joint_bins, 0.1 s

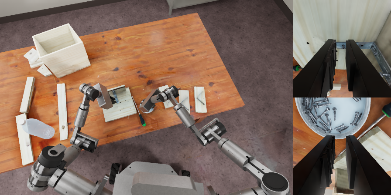R joints -26 105 83 -51 14 74 160, 470 99 67, 21 35 -91, -86 51 -1, 14. L joints 39 93 -100 -89 -20 107 -143, 463 301 60, 16 -33 -93, 89 47 -1, 13. Camera 52 52 1172, 38 3 -92, 10 -100 1

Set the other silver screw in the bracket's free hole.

128 128 128 129 128 127 128 48 128 128 128 128 128 128 128 39
